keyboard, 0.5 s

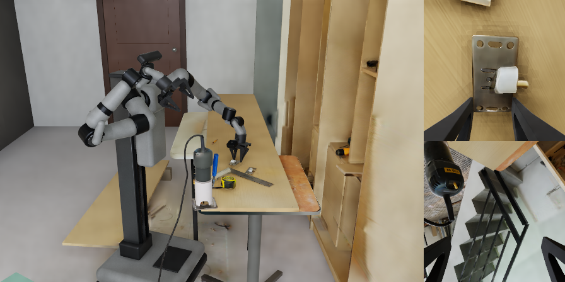R -109 399 1542, 73 64 -22, 57 -40 72, 89. L 131 775 1849, -11 98 -15, -86 -2 51, 37. Camera 795, 0 34 94, 100 0 0

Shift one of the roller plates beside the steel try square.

R> x1 L> f4 x37
